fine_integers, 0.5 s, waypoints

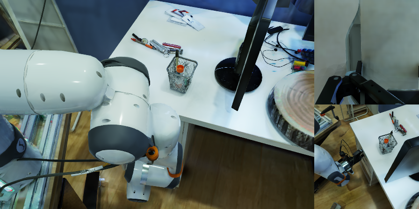R 371 288 -112, 15 99 1, 0 -1 100, 82. Camera 362 -338 748, 5 63 -78, 100 -9 0
37119,28837,-11218,1645,21300,21548,8176

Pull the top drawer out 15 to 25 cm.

33984,21487,-11308,1645,21396,21473,4164
